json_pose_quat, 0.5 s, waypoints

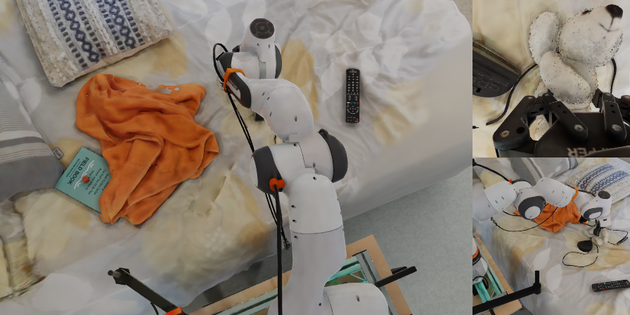R 796 -138 39, 18 6 -98, 93 32 19, 58. Camera 96 172 1396, 29 -12 -95, -37 -93 0
{"arm": {"position": [0.796, -0.138, 0.039], "rotation": [0.055, 0.579, 0.809, 0.080], "gripper": 0.058}}

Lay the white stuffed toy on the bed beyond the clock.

{"arm": {"position": [0.799, -0.138, 0.037], "rotation": [0.059, 0.575, 0.811, 0.084], "gripper": 0.017}}
